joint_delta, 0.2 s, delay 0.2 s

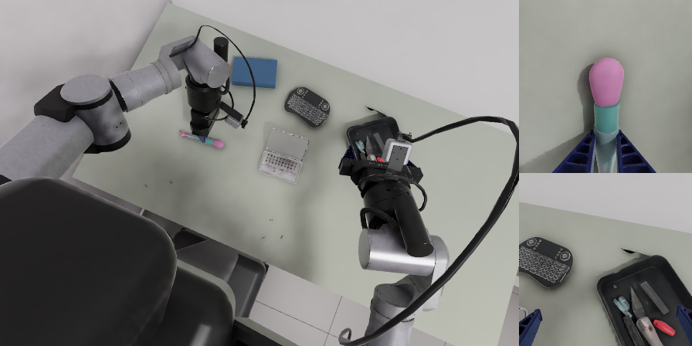R joints 1 -48 -13 -127 -50 61 -86, 440 -321 223, 79 20 -58, 27 -96 2, 103. L joints -71 19 -62 -32 82 90 147, 348 116 18, -42 -8 -90, -90 -11 43, 18. Camera 185 -142 885, 15 7 -99, 39 -92 0

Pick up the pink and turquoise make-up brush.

L521575512338506517377482
